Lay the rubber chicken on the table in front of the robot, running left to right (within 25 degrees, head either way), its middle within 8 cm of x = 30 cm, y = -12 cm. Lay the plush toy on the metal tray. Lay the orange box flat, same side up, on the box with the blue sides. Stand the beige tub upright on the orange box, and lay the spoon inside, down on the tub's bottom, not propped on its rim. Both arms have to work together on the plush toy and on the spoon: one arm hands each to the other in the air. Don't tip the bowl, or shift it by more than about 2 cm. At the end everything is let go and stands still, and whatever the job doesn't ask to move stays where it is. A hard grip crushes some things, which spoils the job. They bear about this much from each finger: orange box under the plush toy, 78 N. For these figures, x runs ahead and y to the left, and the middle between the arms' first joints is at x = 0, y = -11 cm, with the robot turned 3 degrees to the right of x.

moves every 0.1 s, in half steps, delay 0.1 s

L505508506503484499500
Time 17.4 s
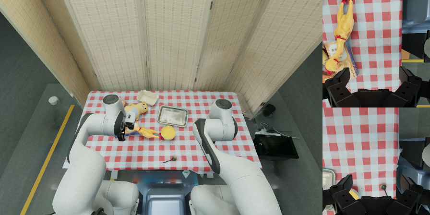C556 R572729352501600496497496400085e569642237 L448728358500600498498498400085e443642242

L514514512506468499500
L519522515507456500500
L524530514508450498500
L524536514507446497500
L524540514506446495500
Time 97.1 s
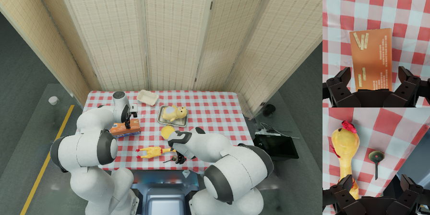C556 R524785341460590485534500406085e563635284 L443768398500600501515501401074e438639301

L532504583508522498474
L536510596508524496490
L538512607509524494500
L541516613509524494500
L540518615511524495500
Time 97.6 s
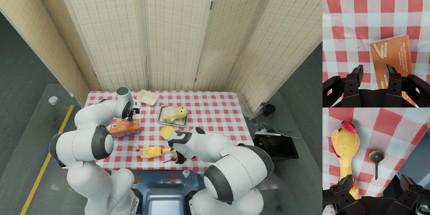C556 R524785341460590485534500406085e563635284 L448766411500600508501508400040e432641307

L538518614511524495500
L538518614511524495500
L537518615509526497500
L534518616511528498500
L536518617510528500500e481568584
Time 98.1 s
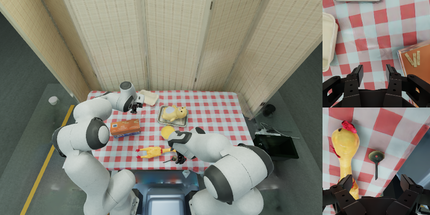C556 R524785341460590485534500406085e563635284 L454766428504599515486515402040e426649318

L534520616510528500500e486570583
L532520615512528501500
L530530611510526502500
L528538604509524501500
L523544594509520501500
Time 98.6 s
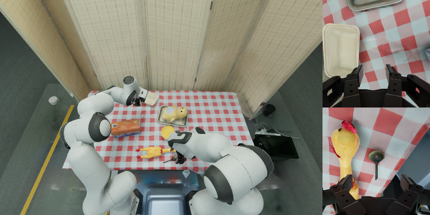C556 R524785341460590485534500406085e563635284 L461766445509597521470523407040e424657329

L517546580506516502500
L510540563505512503500
L506540551504508505500
L503540541502504504500
L502540536501502506500
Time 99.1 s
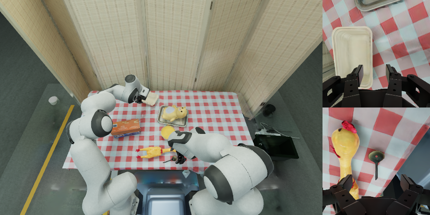C556 R524785341460590485534500406085e563635284 L464770454512597523463526411040e423665336

L502538533
L503538531501502506500
L503538531501502506500
L503538531
L501534530
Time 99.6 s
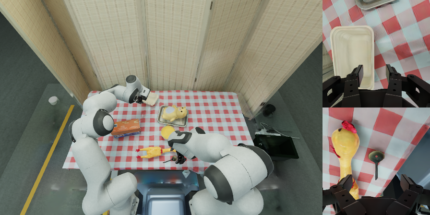C556 R524785341460590485534500406085e563635284 L465774456512597523463526411040e423668338

L499530526
L498526523504500505500
L497522522504500505500
L497520522504500505500
L498520520503500507500
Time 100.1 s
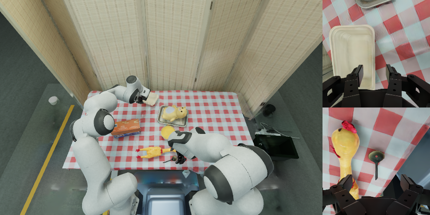C556 R524785341460590485534500406085e563635284 L465775457512597523463526411040e424670340

L502518518
L504514515
L503506509
hold
L496496499
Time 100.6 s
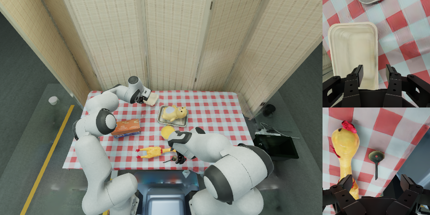C556 R524785341460590485534500406085e563635284 L466778459510597524462526411040e424672342

L495494497
L496496495
L497496493
L497496493
L497496493
L497496493
L497496493
L499496494
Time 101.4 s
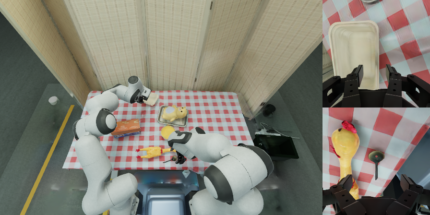C556 R524785341460590485534500406085e563635284 L465778460510597524462526411040e424673342

L499496494
L499498494
L499500494
L502500494
L502502494
